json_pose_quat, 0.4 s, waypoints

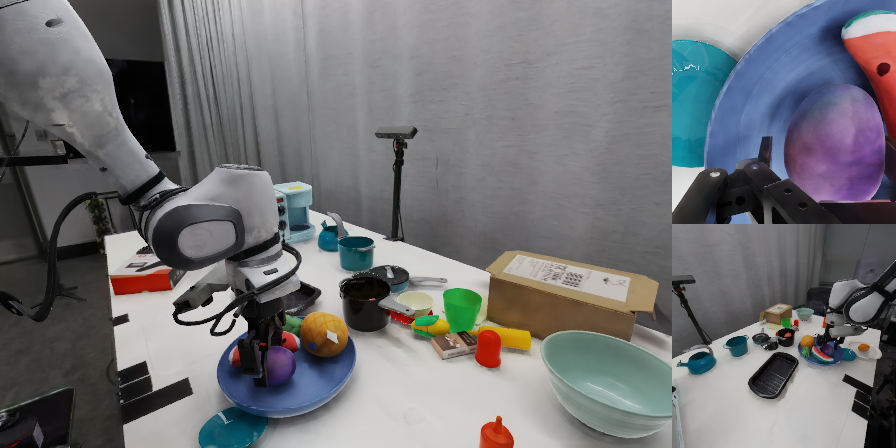R 503 1 42, 0 0 -100, 68 74 0, 75. Camera 353 -469 440, 52 80 -29, 83 -56 -5
{"arm": {"position": [0.503, 0.001, 0.042], "rotation": [0.002, -0.363, -0.932, -0.001], "gripper": 0.075}}

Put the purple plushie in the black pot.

{"arm": {"position": [0.507, 0.000, 0.038], "rotation": [0.002, -0.370, -0.929, 0.002], "gripper": 0.076}}
